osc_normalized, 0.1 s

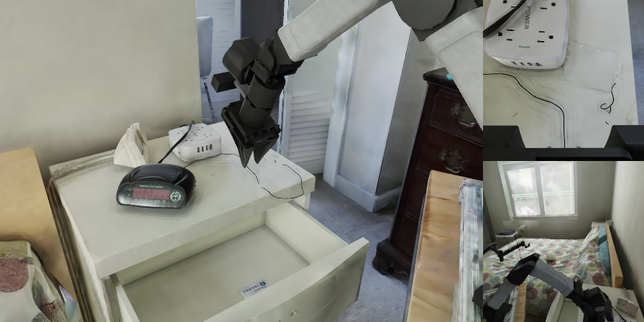R 495 86 223, 48 0 -88, 0 -100 1, 30. Camera -84 498 617, 73 -49 -49, -56 -83 0

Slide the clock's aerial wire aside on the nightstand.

[0.006, 0.000, -0.010, 0.000, 0.000, 0.000, 0.21]
